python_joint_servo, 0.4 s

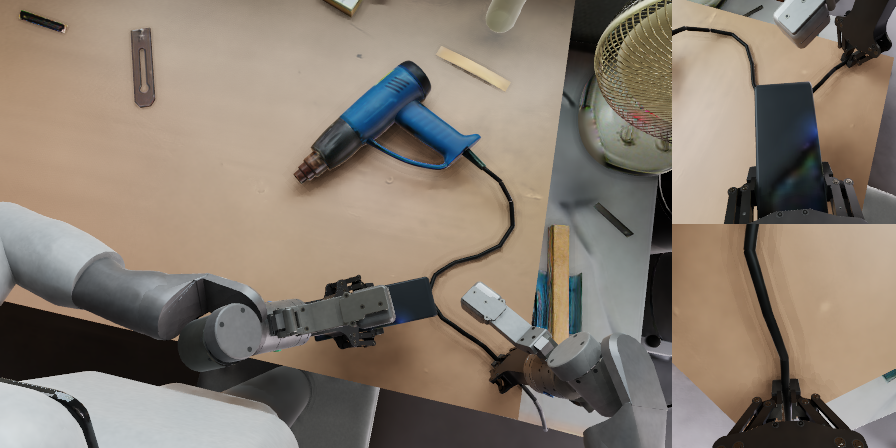R joints -59 67 27 -117 3 42 57, 178 -389 13, -4 13 -99, 82 -56 -10, 7. L joints -43 15 87 -122 -85 50 55, 214 -171 117, 27 -61 -75, -92 -40 0, 57. Camera 182 -166 857, 19 9 -98, 21 -98 -5
right.servo_j([-1.037, 1.162, 0.463, -2.041, 0.056, 0.742, 0.995])
right.gripper.move(0.007)
left.servo_j([-0.749, 0.266, 1.510, -2.121, -1.488, 0.866, 0.967])
left.gripper.move(0.057)

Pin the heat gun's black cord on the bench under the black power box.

right.servo_j([-1.031, 1.160, 0.465, -2.047, 0.064, 0.734, 0.999])
right.gripper.move(0.000)
left.servo_j([-0.765, 0.075, 1.530, -1.960, -1.523, 0.850, 1.017])
left.gripper.move(0.016)
